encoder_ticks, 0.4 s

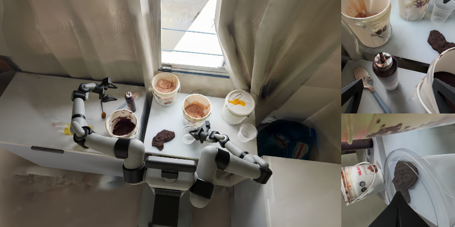R joints -12 78 -44 -124 123 24 -3, 348 -108 117, 36 79 -50, -20 -45 -87, 0. L joints -42 67 -31 -62 42 -14 -91, 482 391 292, 19 -79 -58, -97 -23 0, 85. Camera -164 -1 1346, 46 3 -89, 11 -99 2
1913,2931,1548,642,3449,2319,2009,0,1569,2811,1699,1338,2530,1892,1013,85

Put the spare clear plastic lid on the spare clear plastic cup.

1898,3043,1545,575,3444,2305,1955,0,1569,2811,1699,1338,2530,1892,1013,86
